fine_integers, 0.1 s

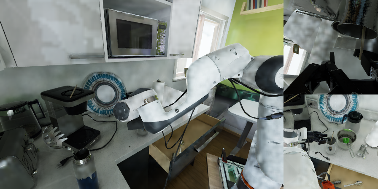R 598 -69 219, 16 -90 -41, 92 29 -28, 50. Camera 321 528 565, 41 -84 -36, -90 -44 1
59808,-6950,21915,11259,18580,-10531,4977

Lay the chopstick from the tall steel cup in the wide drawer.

62700,-6934,21159,10984,17874,-10565,5048
